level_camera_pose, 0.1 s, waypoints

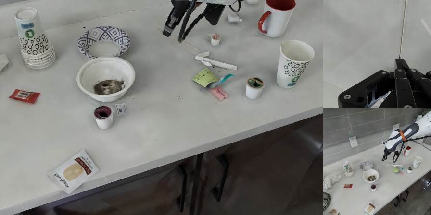R 23 671 868, -33 93 14, -37 1 -93, 2. Camera 752, 1 76 65, 100 -1 0
R506668467467593514463501407002

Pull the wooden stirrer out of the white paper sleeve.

R503669468471595511463500407000
